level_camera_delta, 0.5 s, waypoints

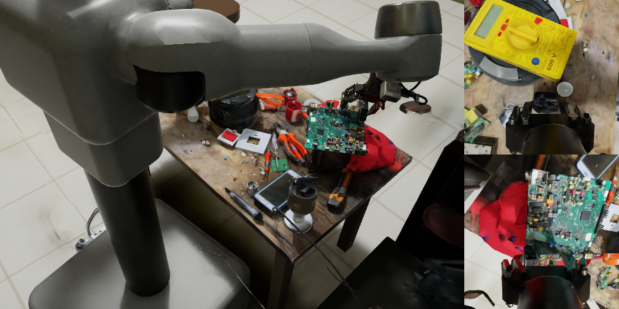R 349 817 926, -14 93 33, -98 -18 9, 74. L -112 894 1090, 13 98 -11, -65 0 -76, 51. Camera 947, 0 73 68, 100 0 0

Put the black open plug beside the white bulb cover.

R500501500500500500459 L501525504500499500511
